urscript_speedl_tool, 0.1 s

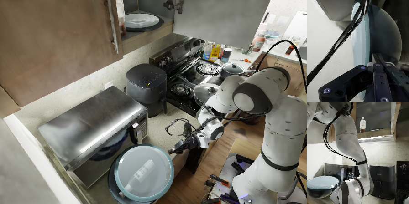R 96 820 432, -91 3 -41, 3 100 1, 0. Camera 930, 0 70 71, 100 0 0

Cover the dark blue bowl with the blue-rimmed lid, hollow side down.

speedl(in_tool([0.000, 0.000, 0.000, 0.00, 0.00, 0.00]), a=5)
rq_move(255)
